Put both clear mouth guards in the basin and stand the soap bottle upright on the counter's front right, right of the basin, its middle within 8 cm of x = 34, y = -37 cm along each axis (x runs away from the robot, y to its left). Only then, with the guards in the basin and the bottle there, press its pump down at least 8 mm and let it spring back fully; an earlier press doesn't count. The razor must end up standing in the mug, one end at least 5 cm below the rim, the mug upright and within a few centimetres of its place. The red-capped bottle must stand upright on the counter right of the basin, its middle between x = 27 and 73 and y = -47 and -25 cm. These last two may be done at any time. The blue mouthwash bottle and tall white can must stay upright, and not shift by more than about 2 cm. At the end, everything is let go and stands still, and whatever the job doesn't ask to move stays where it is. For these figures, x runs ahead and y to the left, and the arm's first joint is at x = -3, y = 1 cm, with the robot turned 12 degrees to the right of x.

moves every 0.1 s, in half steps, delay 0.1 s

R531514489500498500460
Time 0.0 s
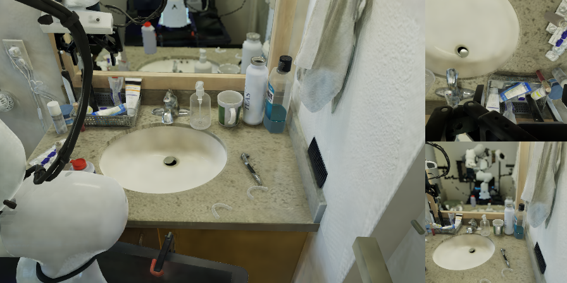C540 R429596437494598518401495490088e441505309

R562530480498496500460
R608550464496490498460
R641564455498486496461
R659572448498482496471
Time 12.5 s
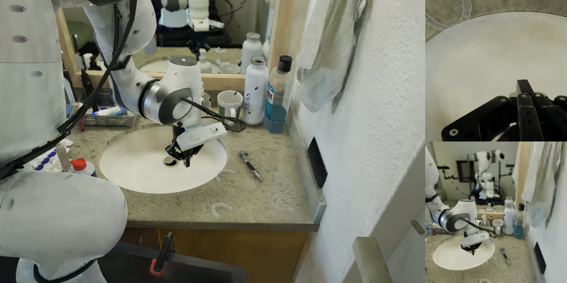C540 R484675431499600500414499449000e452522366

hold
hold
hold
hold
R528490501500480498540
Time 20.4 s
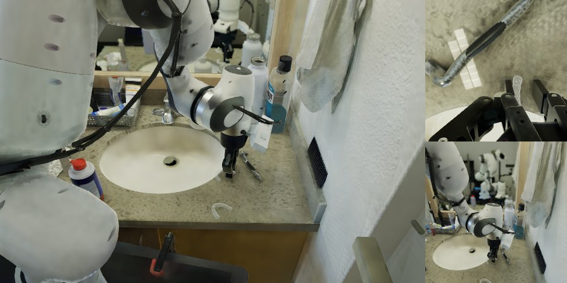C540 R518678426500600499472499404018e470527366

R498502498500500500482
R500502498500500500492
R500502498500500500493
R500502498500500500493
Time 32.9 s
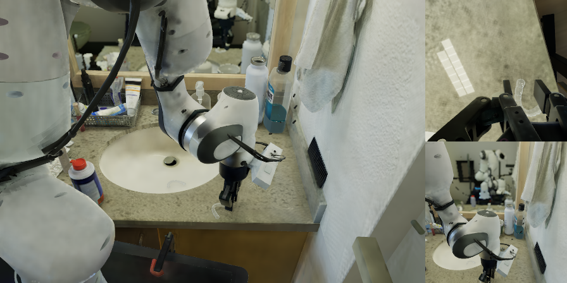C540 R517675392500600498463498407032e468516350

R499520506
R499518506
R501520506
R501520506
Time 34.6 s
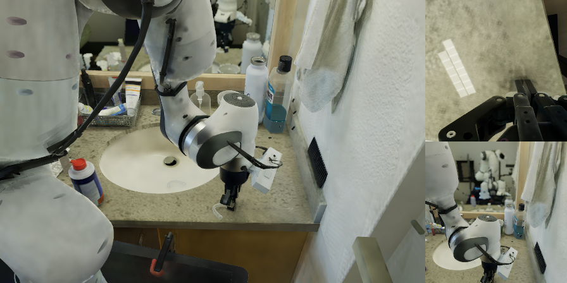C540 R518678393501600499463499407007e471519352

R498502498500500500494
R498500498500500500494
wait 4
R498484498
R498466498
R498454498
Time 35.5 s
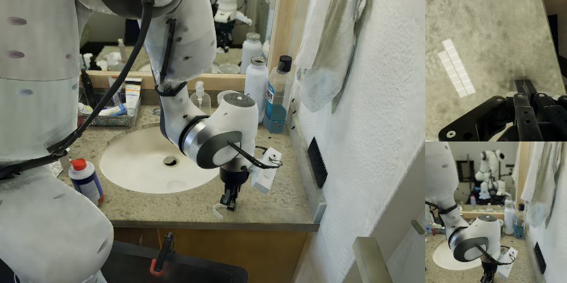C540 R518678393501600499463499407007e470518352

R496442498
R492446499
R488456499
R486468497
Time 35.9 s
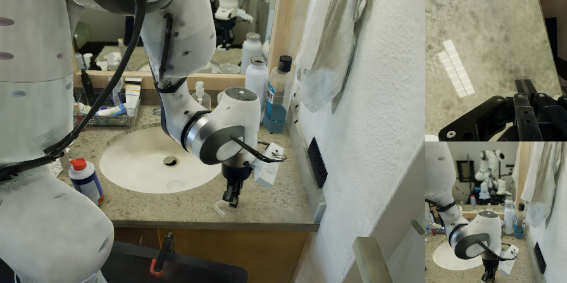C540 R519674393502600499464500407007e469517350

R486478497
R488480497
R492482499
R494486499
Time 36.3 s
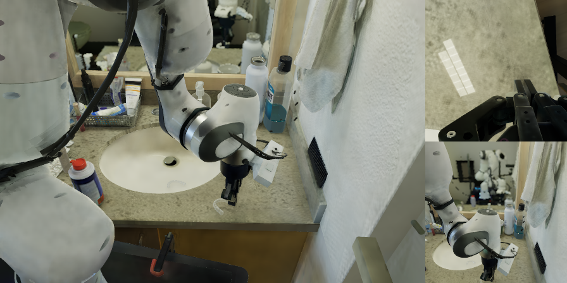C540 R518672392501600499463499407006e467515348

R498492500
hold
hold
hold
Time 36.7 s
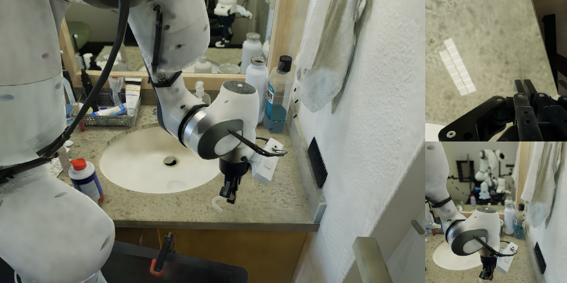C540 R517671392501600499463500407006e466514346

R502504500
R502504500
R502504500
R502504500
R502504500
R502504500
R502504500
R502504500
R502504500
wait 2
R504500502
R504500502
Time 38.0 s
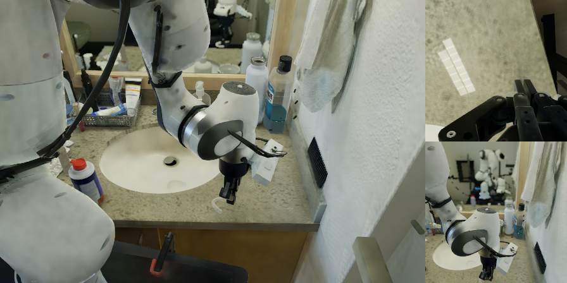C540 R517671392501600499463499407006e466514347

R504500504
R489490537500496500494
R473480572500492500494
R449476622500488500494
R429474656500484502494
R420494675500480502494
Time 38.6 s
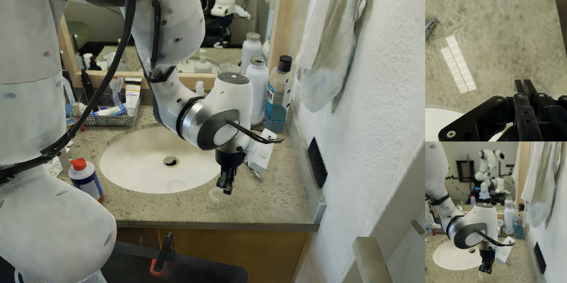C540 R512668405502600500468500405006e464515350

R419514679498476502494
R426556668498476502494
R435590659498476502494
R450634632496476504494
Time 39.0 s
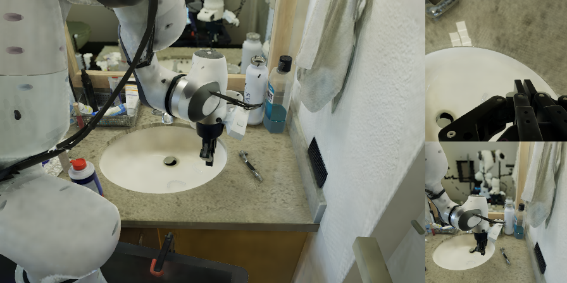C540 R501669427502600501480501402006e462519358

R461666613498476502494
R478672582500480502494
R490670561502482500494
R498634544502486500494
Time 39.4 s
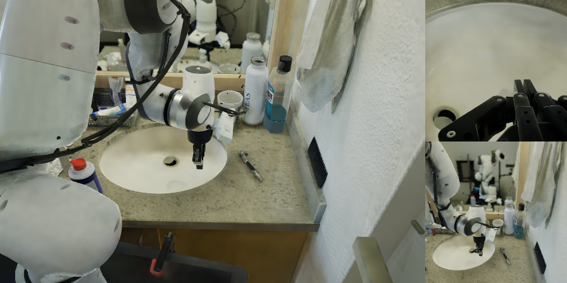C540 R493693441501600498491498400006e465536376

R503598534504488500494
R503554530504492502494
R502522526506494503494
R500502524506494503526
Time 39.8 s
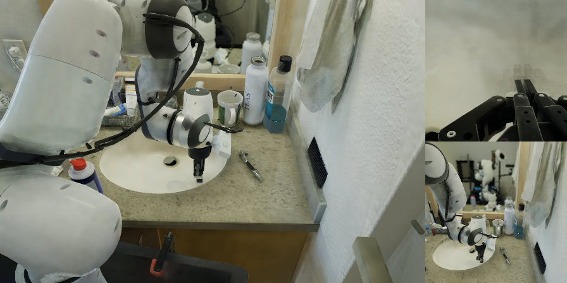C540 R494706443501600497494497400006e468547383

R498494520506494503526
R499494516506496503525
R497496514504496502515
R499496510504498502506
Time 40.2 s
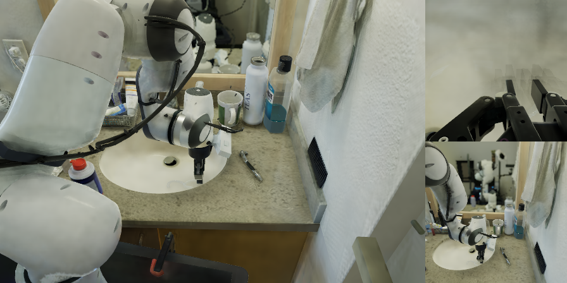C540 R494705444501600498496498400029e468548384

R499498506
hold
hold
hold
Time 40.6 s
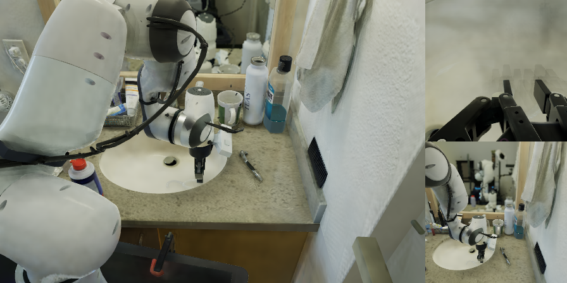C540 R494705445500600500497500400032e469548383

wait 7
R500466498498508496508
R500432498497516494508
R508380497490538483506
R511336489482558476500
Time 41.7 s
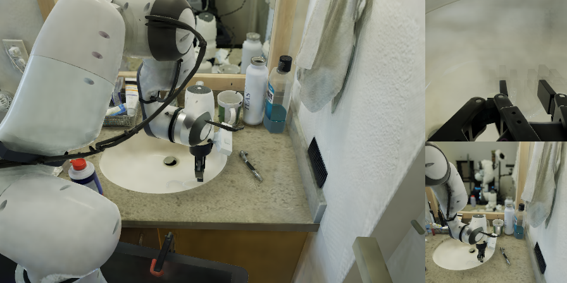C540 R495702447502600500493500400040e467546383

R520314484477574470500
R526310478475580468500
R553328471475584466500
R583350469475586462500
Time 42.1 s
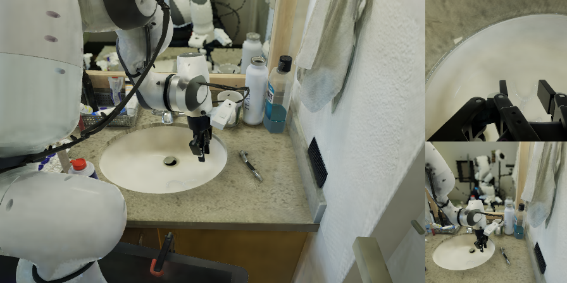C540 R498679447512599488461494408040e454535378

R623392471474586459500
R651426474474586459500
R650474482475574464500
R642512489477564466500
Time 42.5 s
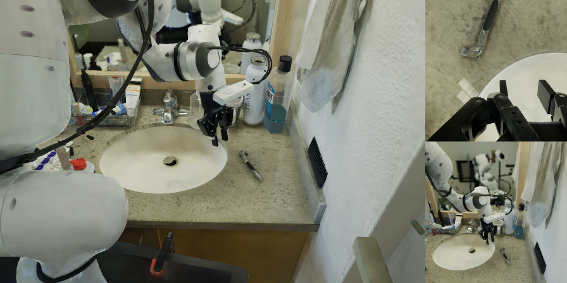C540 R513662443518594471426494433040e451533377

R603538495480546472500
R570548500484534478500
R538532505487522485500
R519512508491516489500
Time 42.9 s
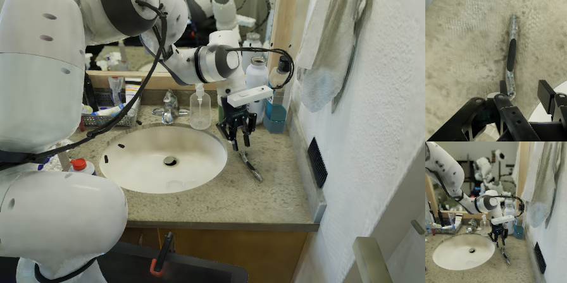C540 R528667441521589461414498450040e456543384

R509494507495512493500
R508486505497510494500
R506484501496510496500
R506484497496510496500
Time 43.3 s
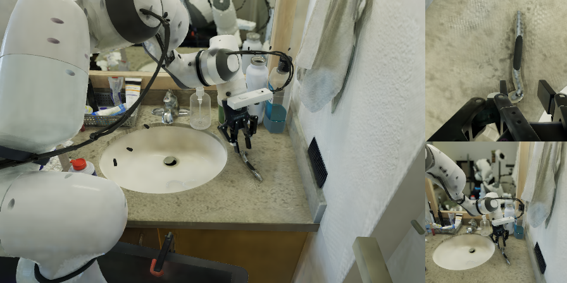C540 R529669443522588459413499451040e456547386

R506488497496508496500
R504494498498506498500
hold
hold
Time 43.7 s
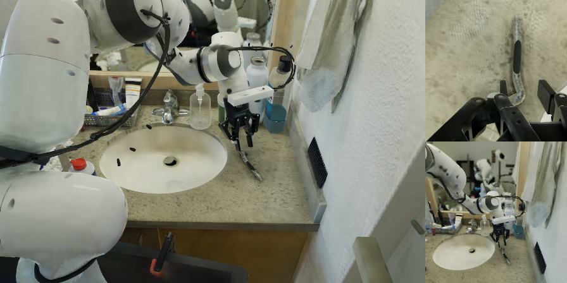C540 R530667442521588457411500455040e456547387

hold
hold
hold
R500504498
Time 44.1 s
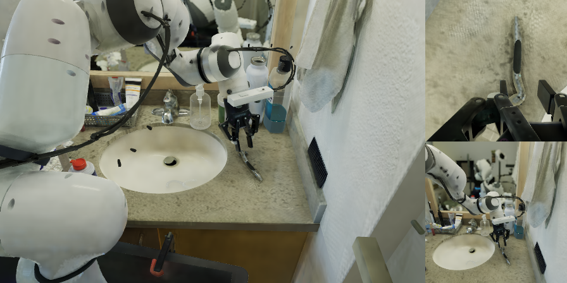C540 R530668442521587456410500456040e456548387

R503508494
R505510494
R507514493
R507516491
R507514493
R509516493
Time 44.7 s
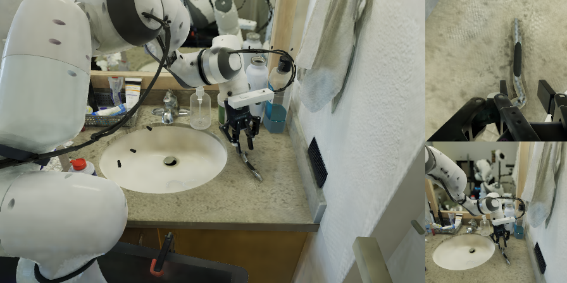C540 R530669441521587455410499456040e456549387

R509518493
R509518495
R511520493504500500500
R511520493
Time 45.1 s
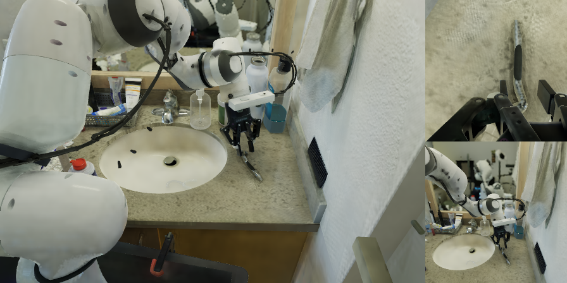C540 R531671440521586454410499456040e457549388

R511518495
R508522499
R506524501
R504524502
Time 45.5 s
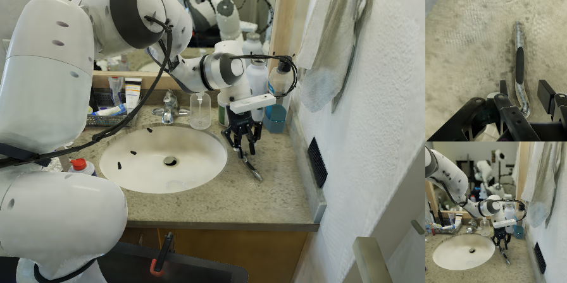C540 R532673439521586454410499457040e457550388

R504526502
R504526504
R504524504
R503526506
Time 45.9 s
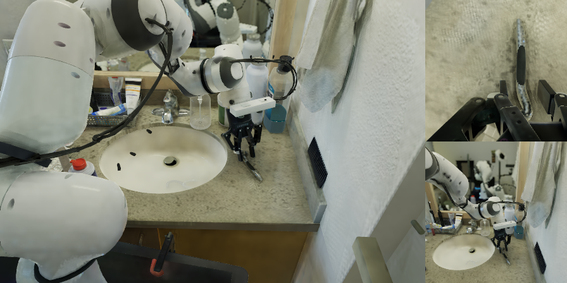C540 R532675438521586454410499457040e457552389

R503526506
R503526506506500501500
R503528508506500501500
R503528510506500501500
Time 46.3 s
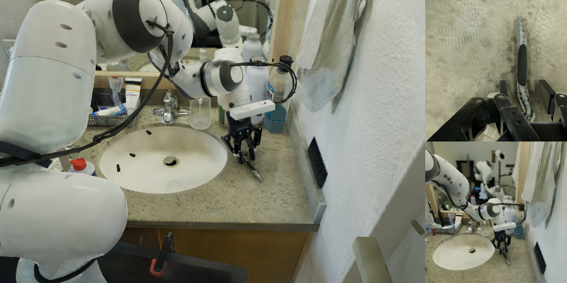C540 R532677438521586454410499457040e457553389

R501526510506498501500
R501526510506498503500
R501526508506498503500
R500500500500500500500
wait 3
R500500500500500500460
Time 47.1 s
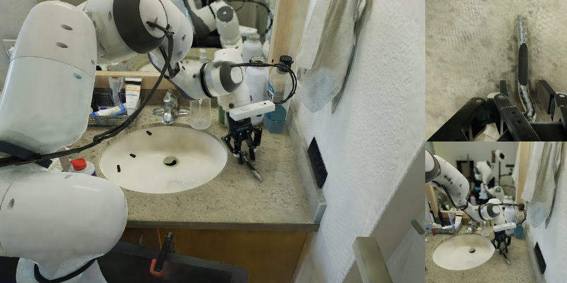C540 R532678438522586454410500457040e457553389

R500500500500500500460
R500500500500500500463
R498502498500498500473
R498502496500498502483
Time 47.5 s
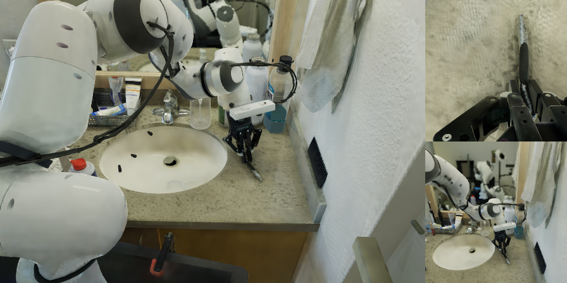C540 R532677438522586454409500458015e458553389

R498502496500498502488
R498502496500500502489
R498502496500500500489
R498502496
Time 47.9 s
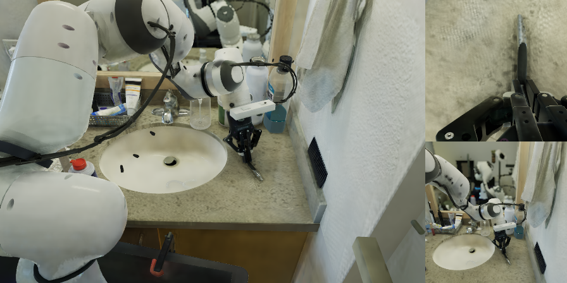C540 R533677438522586454410500457012e458553389

R498502496
R498502496
R496502496
R496502496
R498502496
R498502496
R496502496
R498502496
R498502496
R496502496
R496502496
R496466498506504503490
R496430500514506503490
R491376515530514505490
R483332529544522506490
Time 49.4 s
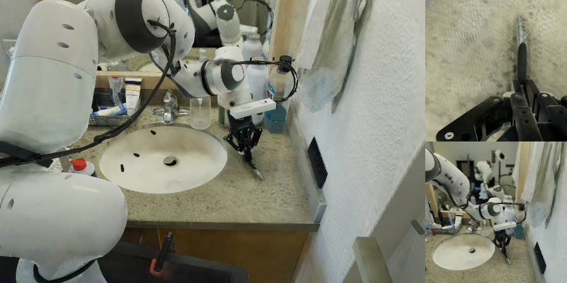C540 R533675439521587455409501459012e458550387

R469308549560528507490
R458304558570532508490
R447318571575536511490
R443332579577538511490
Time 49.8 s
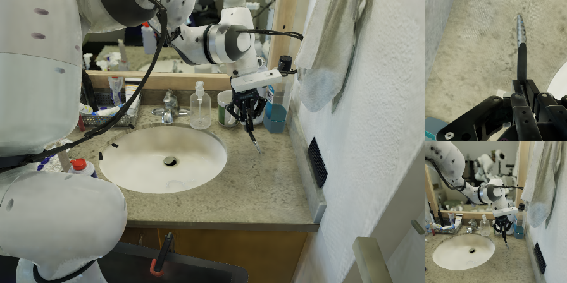C540 R531645450515597481404510474012e458532374

R437348595577538511490
R436360607577538511490
R438376623577538511490
R445390636575538511490
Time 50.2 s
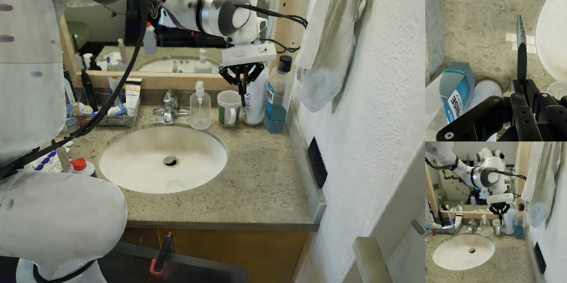C540 R524623467511598517401511497012e456521363

R462430649572536509490
R477468661568536508490
R501520641558530505490
R525560623546526504490
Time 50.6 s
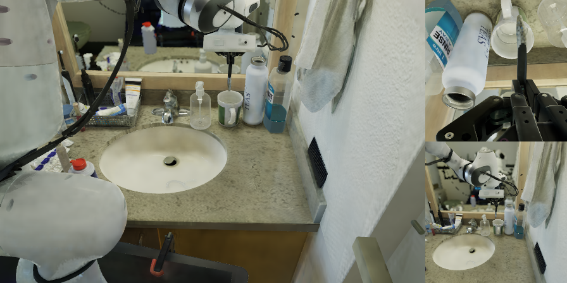C540 R517613487510589545401504515012e455520362

R542570590532520499490
R548562569524514496490
R542532546516506495490
R533508533511502495490
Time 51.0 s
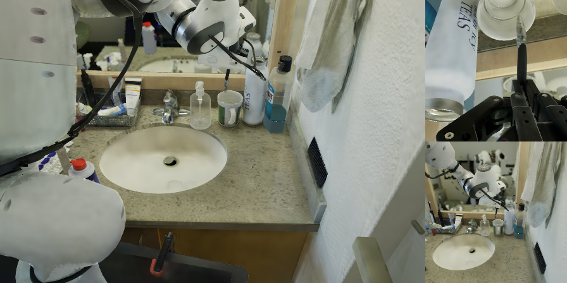C540 R518625499514581557404498526012e458527370

R526492522509500495490
R522486518507500493490
R517490514507498495490
R517494512505498494490
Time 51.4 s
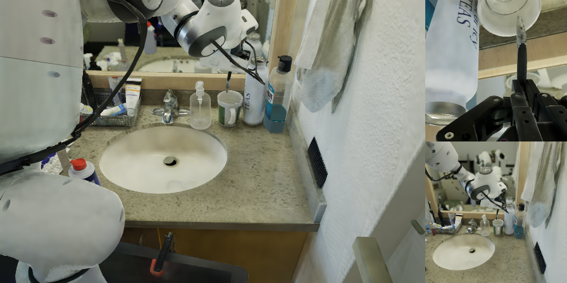C540 R520624500514580559404497527012e459529372

R515498509503498494490
R512502505
R510502503
R506502501
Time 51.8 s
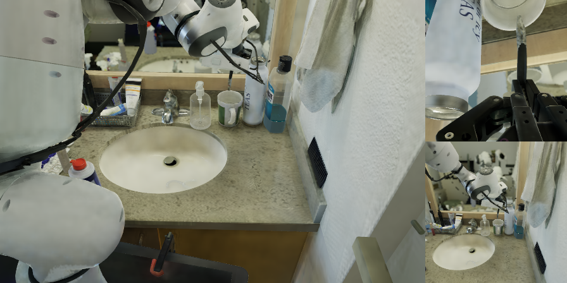C540 R521624502515579560403498526012e459530373

hold
hold
hold
R496498500
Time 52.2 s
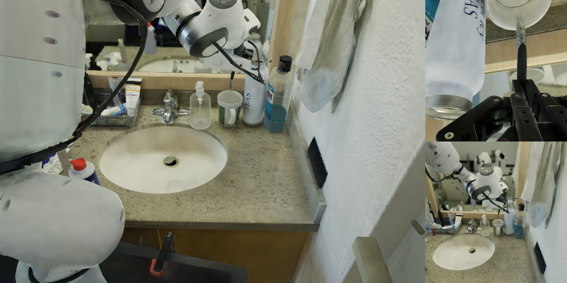C540 R522624502516578560403499526012e459530373

R496500498
hold
hold
hold
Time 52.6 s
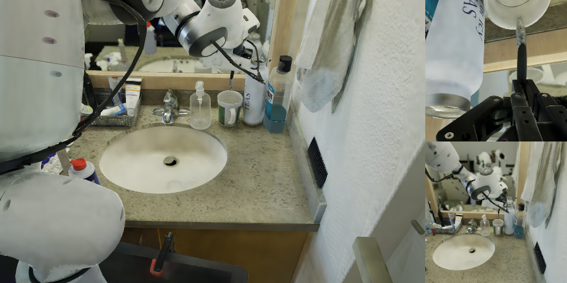C540 R522624502516578560403499526012e459530373

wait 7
R496530496
R497562492
R495590489
R499608488
R503602490
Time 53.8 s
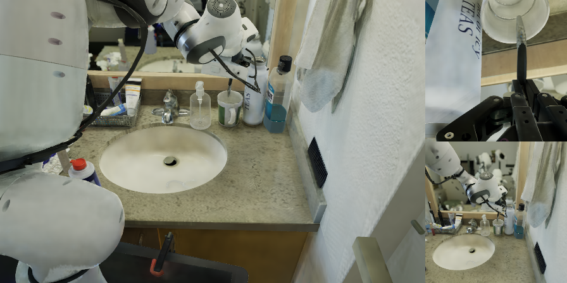C540 R520632500515579559404498527012e460532375

R505590492
R506564499
R506542505
R505518511504498496490
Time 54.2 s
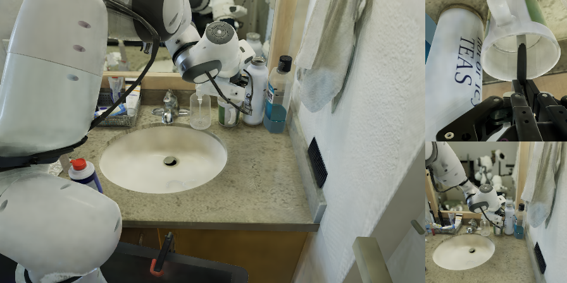C540 R520647497515580558404498527012e465538378

R505502512504498496490
R505494514506498497517
R507492515506498497517
R507494513504498496517
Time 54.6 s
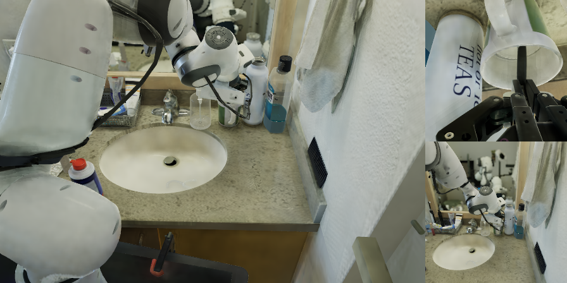C540 R520648497515580559404499527016e466539378

R509496513504498498508
R507496511
R505500509
R503502506
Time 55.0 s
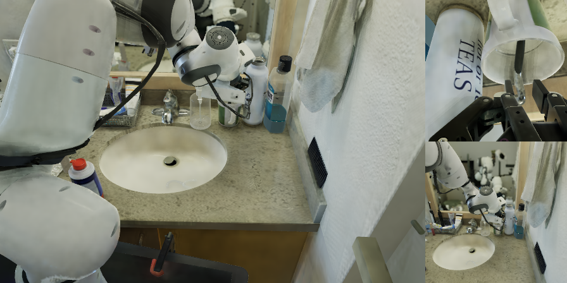C540 R521647499515579560403499526029e467539378

R500502504
hold
hold
hold
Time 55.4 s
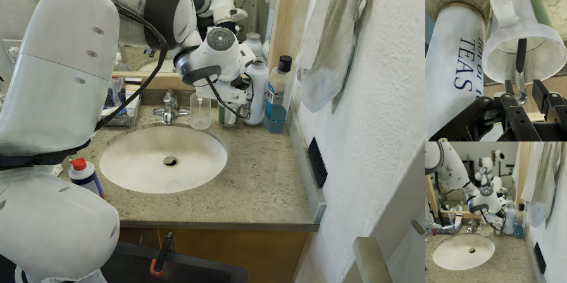C540 R521648499515578560403499526029e468539378

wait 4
R492468475498500500500
R486438451496500500500
R466396416484500503534
R444366384471500507534
R393368380461502512531
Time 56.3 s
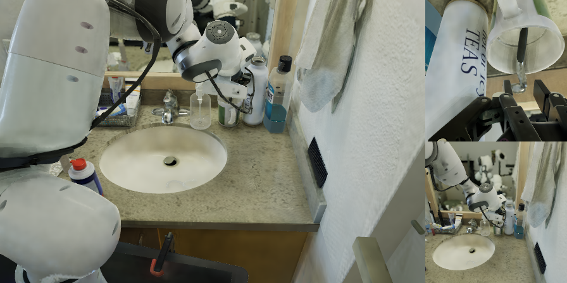C540 R521640497516579559403501525036e464534375

R352386380454504516522
R344454409456508516512
R355516440461508514500
R407556461469508511500
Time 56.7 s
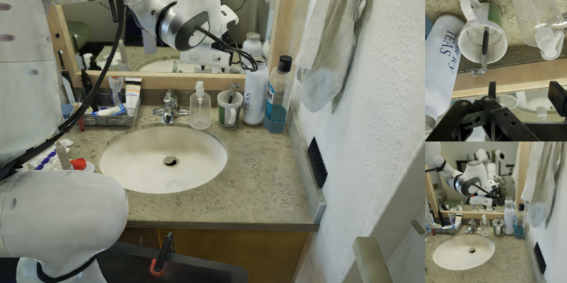C540 R498623488510590543402500522062e448521365

R454572476473508506500
R494556477480510502500
R512536479486508499500
R516516483490508499500
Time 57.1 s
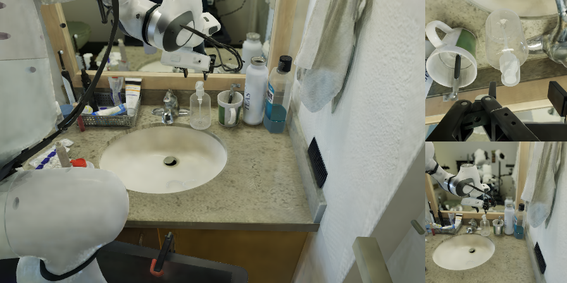C540 R490631487507593537403499523062e445521366

R516506483490508499500
R514504483492506499500
R514506483490506499500
R509506485492506499500
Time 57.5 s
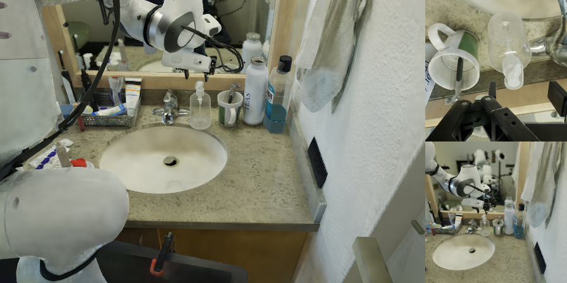C540 R491631487508593536403499524062e445522366

R505504490494504499500
R500502496
hold
hold
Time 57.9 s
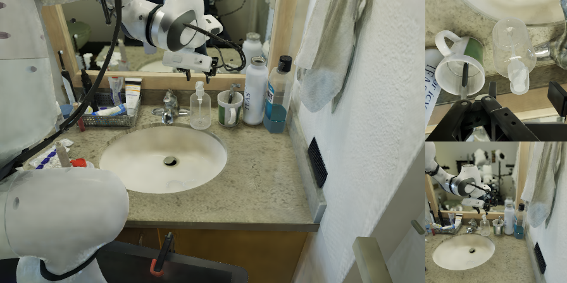C540 R492631485509594533403500526062e445522366

hold
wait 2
R503528506
R505556514
R506572521
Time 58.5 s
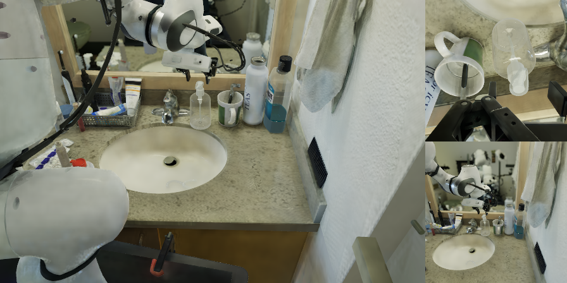C540 R492634485509595531403501526062e445523368

R507578529
R507564531508500503500
R507548531508500503500
R506526525508500503500
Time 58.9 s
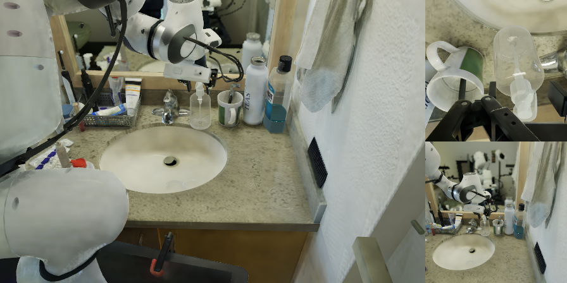C540 R493643486510595529404502527062e445527373

R504510520508498503500
R500500518510498503460
R499496514510498503460
R499498512508498503460
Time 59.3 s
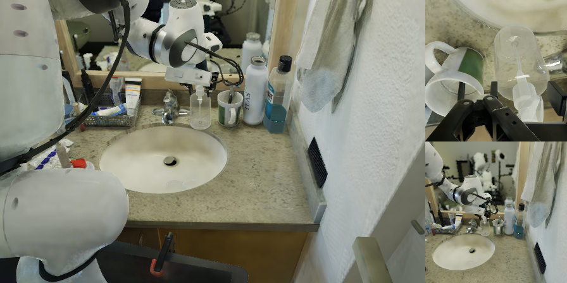C540 R493646488511595529404502527049e446529375

R499498510508498503460
R499500508506496503461
R502500504504496502471
R500500500502498500476
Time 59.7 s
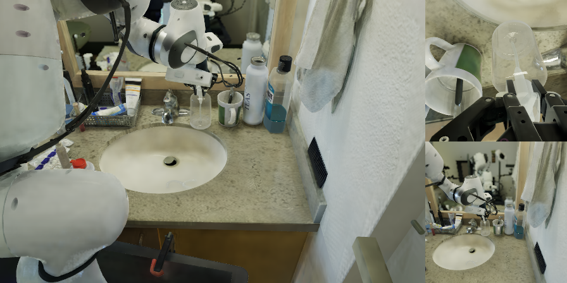C540 R493646489509594532404500527025e446530375

R498500500500500500476
R498500498500500500476
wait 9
R499486486
R498470476
R499458468
